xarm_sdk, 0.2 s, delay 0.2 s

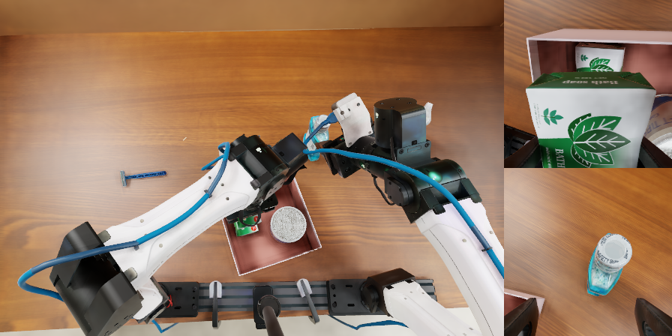R 310 -143 208, 59 32 -74, 51 -86 3, 64. L 185 43 132, -4 12 -99, 30 -95 -13, 50. Camera 64 29 787, 30 -1 -95, -1 -100 0
right.set_servo_cartesian([309.5, -142.5, 207.9, 177.5, -42.0, 32.4])
right.set_gripper_position(573)
left.set_servo_cartesian([185.3, 43.0, 132.4, -172.6, 0.3, 17.5])
left.set_gripper_position(446)

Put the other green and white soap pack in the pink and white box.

right.set_servo_cartesian([318.9, -152.1, 207.1, 179.6, -44.4, 23.0])
right.set_gripper_position(572)
left.set_servo_cartesian([185.7, 43.0, 132.7, -172.6, 0.2, 17.5])
left.set_gripper_position(324)
